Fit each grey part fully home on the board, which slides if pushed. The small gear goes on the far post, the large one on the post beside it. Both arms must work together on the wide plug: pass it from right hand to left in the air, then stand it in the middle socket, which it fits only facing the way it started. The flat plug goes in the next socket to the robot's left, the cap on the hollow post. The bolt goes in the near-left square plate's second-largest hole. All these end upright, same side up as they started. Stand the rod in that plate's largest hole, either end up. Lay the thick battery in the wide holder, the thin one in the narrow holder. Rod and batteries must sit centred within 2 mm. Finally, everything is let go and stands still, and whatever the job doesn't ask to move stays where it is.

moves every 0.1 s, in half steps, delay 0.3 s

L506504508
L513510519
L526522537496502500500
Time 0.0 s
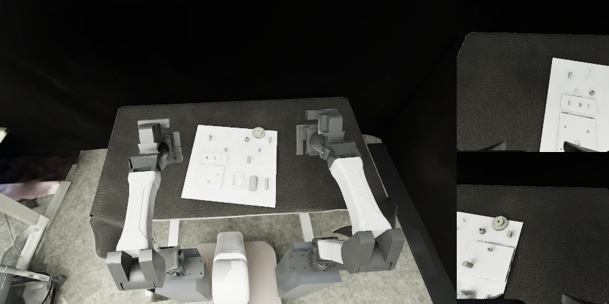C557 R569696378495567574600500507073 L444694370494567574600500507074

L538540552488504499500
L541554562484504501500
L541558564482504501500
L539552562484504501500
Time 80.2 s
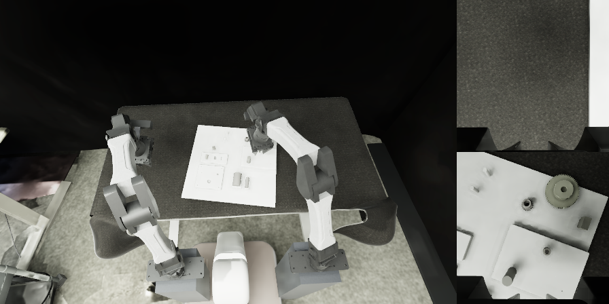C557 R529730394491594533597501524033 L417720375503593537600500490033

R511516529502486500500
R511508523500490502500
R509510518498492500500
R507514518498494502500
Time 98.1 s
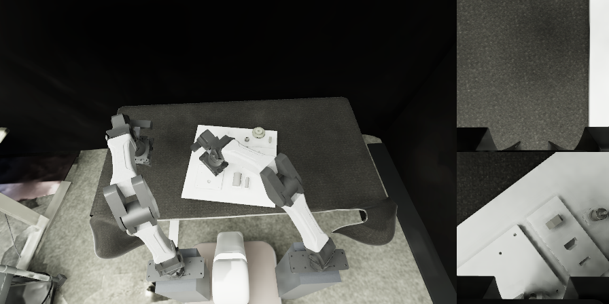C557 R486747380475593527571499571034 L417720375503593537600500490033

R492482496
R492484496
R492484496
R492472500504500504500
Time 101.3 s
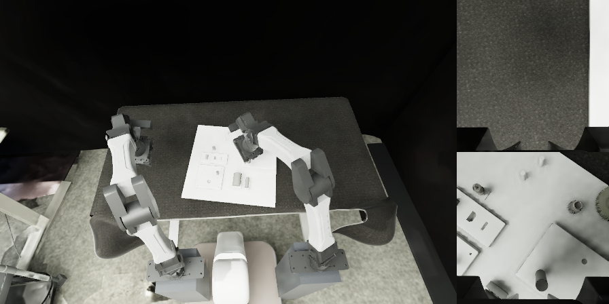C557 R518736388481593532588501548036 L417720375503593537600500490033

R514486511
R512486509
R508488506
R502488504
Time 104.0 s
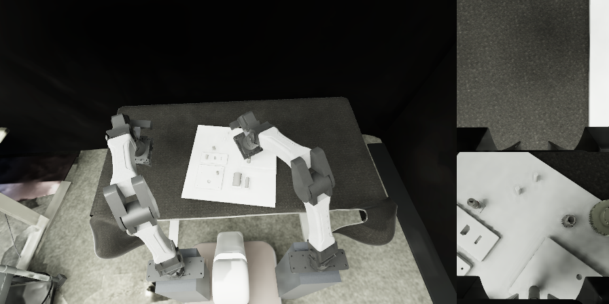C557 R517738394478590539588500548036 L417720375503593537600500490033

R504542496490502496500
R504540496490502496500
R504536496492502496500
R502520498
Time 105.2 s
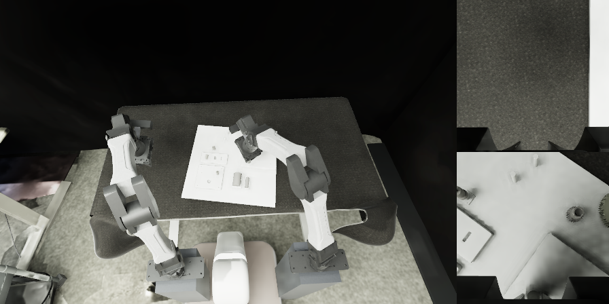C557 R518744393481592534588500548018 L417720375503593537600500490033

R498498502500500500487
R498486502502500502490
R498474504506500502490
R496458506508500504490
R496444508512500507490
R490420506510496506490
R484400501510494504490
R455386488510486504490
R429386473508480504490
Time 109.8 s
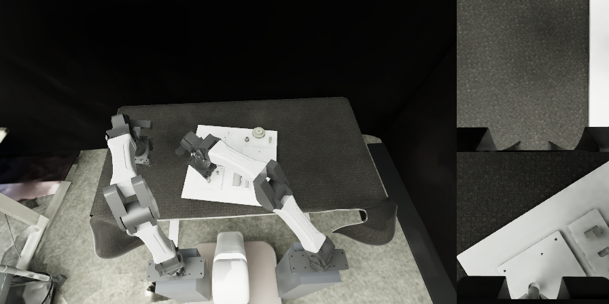C557 R475740371476595519563500578014 L417720375503593537600500490033

R500494502
R500494502
R500494502
R500498502500500500490
R500502502498498498490
R500508502
R498512504
R498516506500500498490
R498520504
R500520502
R500522502
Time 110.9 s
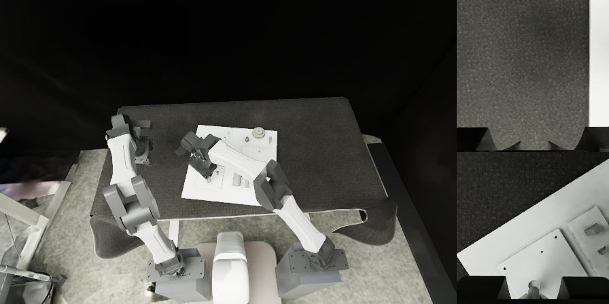C557 R475740370477596518563500578014 L417720375503593537600500490033

R502522502
R502524500496498496490
R502524500496498494490
R502522500496498496490
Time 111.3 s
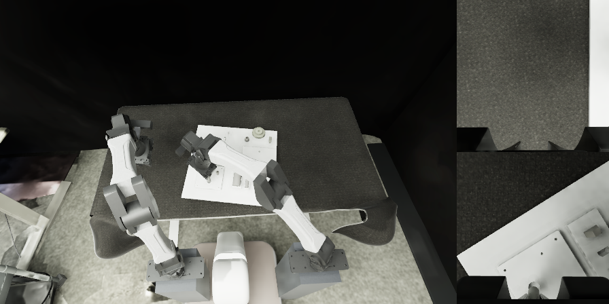C557 R475740371476595519563500578014 L417720375503593537600500490033

R502520502
R500514504
R500512504
R500510504
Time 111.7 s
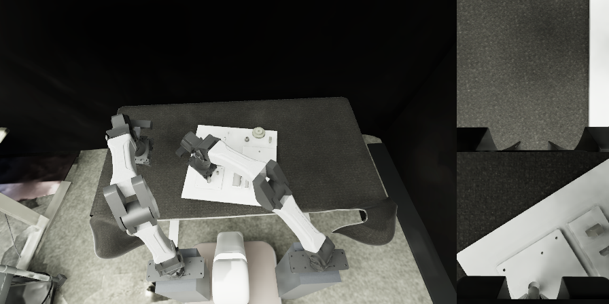C557 R475741370477596518563500578013 L417720375503593537600500490033

R500502504
hold
hold
hold
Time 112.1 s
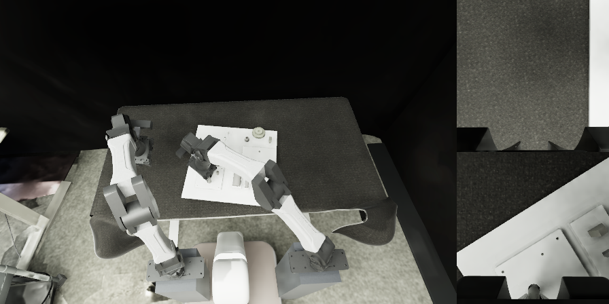C557 R475743371478596517563500578014 L417720375503593537600500490033

hold
R500502502
R498502502500500498490
R496502502
R498502502
R498498504
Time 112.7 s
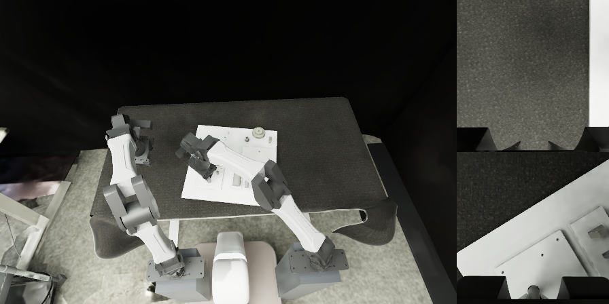C557 R475743371478596518562500578013 L417720375503593537600500490033

R496494504
R496496504
R496496504
R496498504
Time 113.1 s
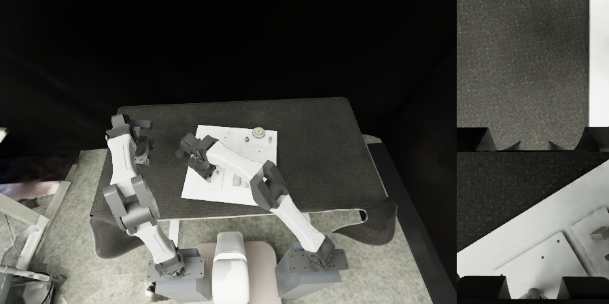C557 R475744371479596517562500578013 L417720375503593537600500490033

R496498504502502504490
R496500504
R496500502
R496500502
R496500502
R496500502
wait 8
R515502489498502498490
R527504477496502494490
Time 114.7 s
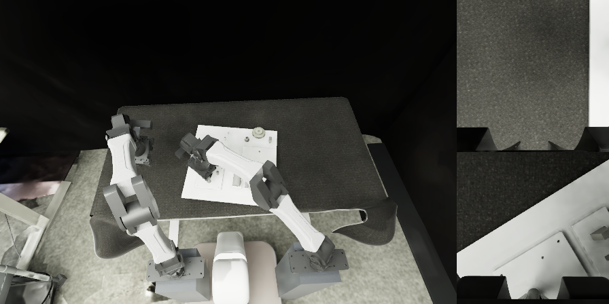C557 R475744371479596516562500578013 L417720375503593537600500490033

R537506470492500492490
R540506468491502488490
R533506474494502492490
R527506479498502498490
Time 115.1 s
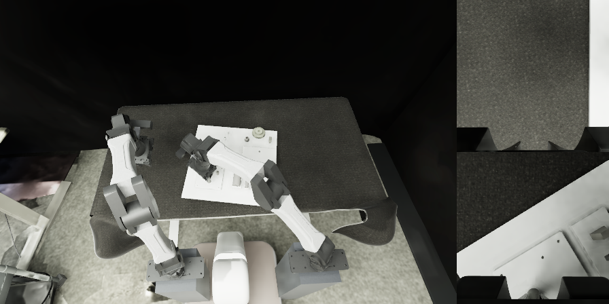C557 R475744371478596518562500578013 L417720375503593537600500490033

R525508481500502500490
R525508481500502500490
R521508483500502500490
R519510485500502500490
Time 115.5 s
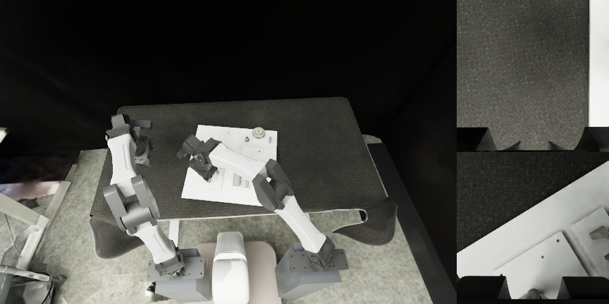C557 R475744371474594521562500578013 L417720375503593537600500490033

R513508489500502500490
R508506494
R504504496500502500490
R500504500
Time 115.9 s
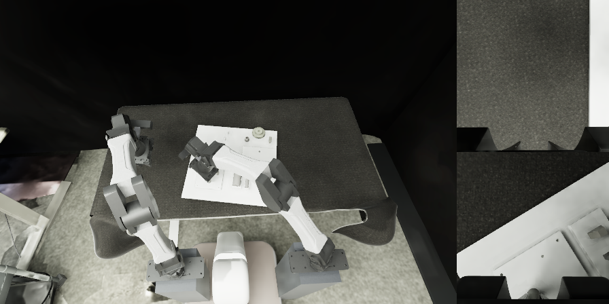C557 R475744371470593524562500578013 L417720375503593537600500490033

R502504500
R502504500
hold
hold
hold
R502504498
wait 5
R502504500
hold
R502500500500502500514
R502496498500502500506
R502496498500500500523
R508496494498500498511
R508496494498500498510
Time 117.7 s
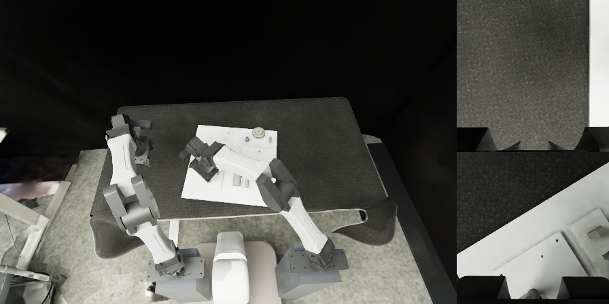C557 R474745371469592525563500578019 L417720375503593537600500490033

R508494494
R506492494
R506492494
R506492494
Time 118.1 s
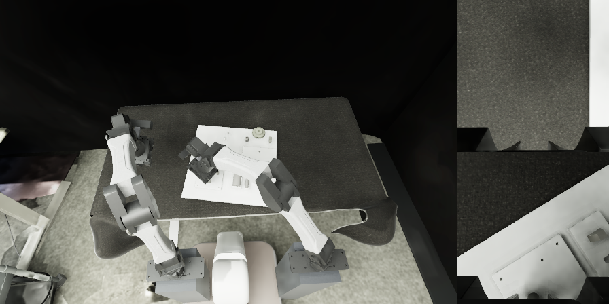C557 R474745371469592525563500578037 L417720375503593537600500490033

R504478496500500500500
R500466498504500504500
R494440504508500508500
R492416508511500513500
R492390510513500517500
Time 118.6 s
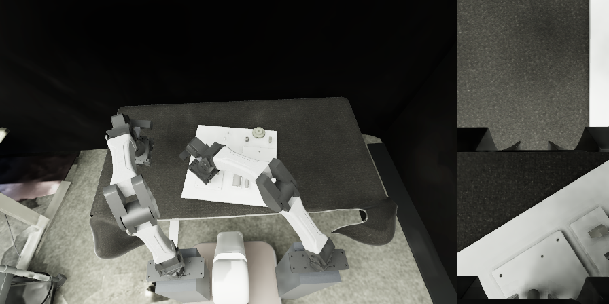C557 R475745370471593524563500578037 L417720375503593537600500490033

R487370515517502521500
R512368535517508521500
R536374554519512519500
R557396567517518517500
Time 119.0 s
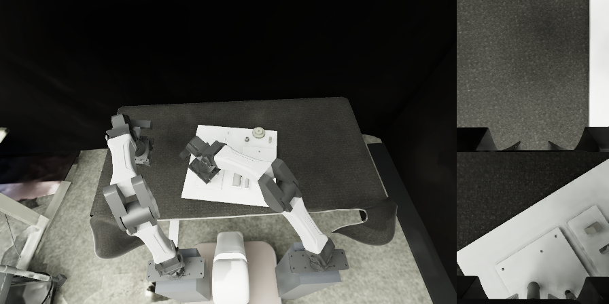C557 R476741370470592524563500578037 L417720375503593537600500490033

R569420571517520515500
R571444563514518511500
R546464536510510504500
R544472534510510504505
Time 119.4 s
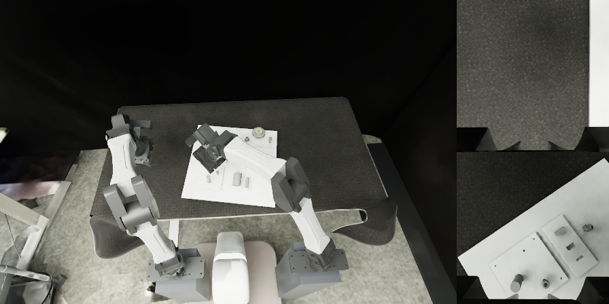C557 R482728377466588532569500573037 L417720374503593537600500490033

R550472540512512507505
R562468549514516509500
R550462542514512509500
R554464543514514507507
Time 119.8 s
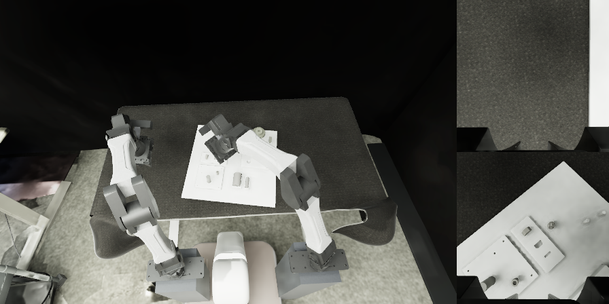C557 R491727385468587538575500566039 L417720374503593537600500490033

R556468547514516507507
R560472551516518509500
R546472538512514507500
R552472540512516507500
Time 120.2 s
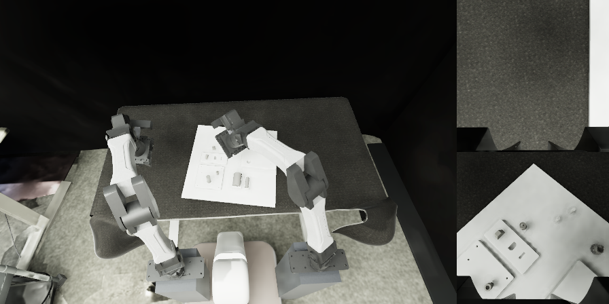C557 R502727393470584544582499557048 L417720374503593537600500490033

R552474546514516507500
R560478553514520509500
R546476536512514507500
R548480540512516507506
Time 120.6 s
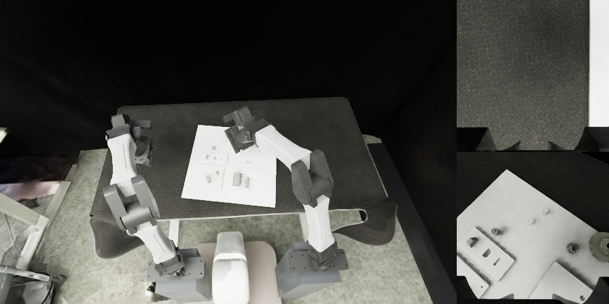C557 R510728401472582551587499550048 L417720374503593537600500490033

R548484546512516507506
R553488557512518507500
R542490540510512504500
R544506544506512502500
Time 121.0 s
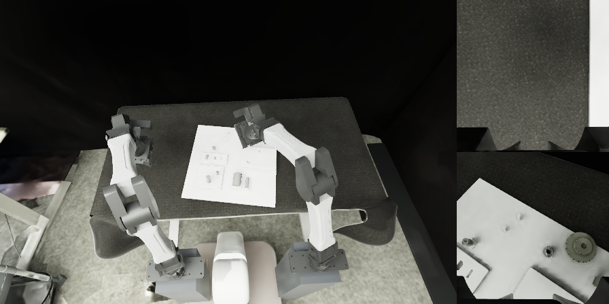C557 R518730407475579556591499542052 L417720374503593537600500490033

R542520548504512502500
R540530554504510502500
R528528545502508502500
R520520543502506502500
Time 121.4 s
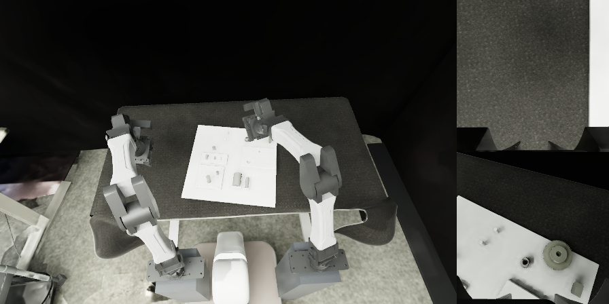C557 R526728415478575562594500534054 L417720374503593537600500490033

R510508545506502502500
R504500550508500504500
R502498544508500504500
R502500540506500502500
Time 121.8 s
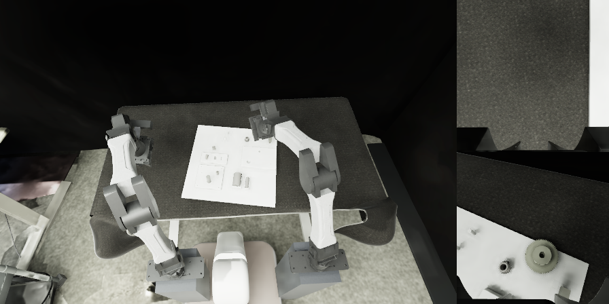C557 R533735420482577562596499529054 L417720374503593537600500490033

R501496532506498502500
R495496530506498502500
R493496530506496502500
R492498534506496502500
